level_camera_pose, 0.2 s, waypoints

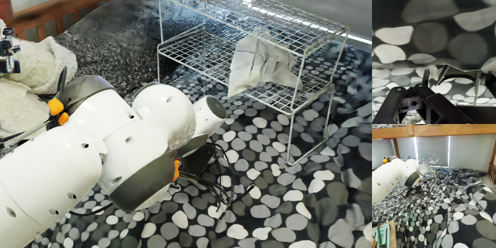R -118 873 997, -55 80 25, -42 -1 -91, 76. Camera 898, 0 58 81, 100 0 0
R471718499445580525458499409076

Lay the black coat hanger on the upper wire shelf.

R470719499444580524459499409014
